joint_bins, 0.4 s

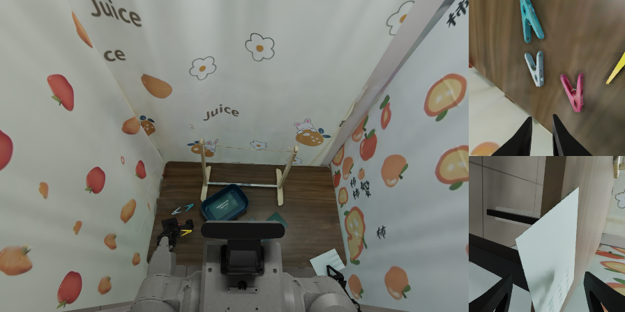R joints 59 3 -37 109 91 44 -15, 112 -432 7, 84 19 -50, 49 11 87, 63. L joints -40 15 9 -133 -74 19 58, 317 336 93, 56 15 -82, -79 -22 -58, 18. Camera 45 13 1304, 47 2 -88, 2 -100 -1

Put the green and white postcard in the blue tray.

129 127 129 126 127 128 107 181 128 128 128 128 128 128 128 54
